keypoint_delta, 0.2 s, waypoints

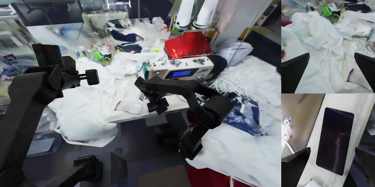R 95 581 349, 26 94 24, 51 7 -85, 86. L -276 348 342, -13 66 74, 99 0 17, 86. Camera 624, 0 81 59, 100 0 0

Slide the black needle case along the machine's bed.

R551480482439472528495501585 L500500500500500500500500500
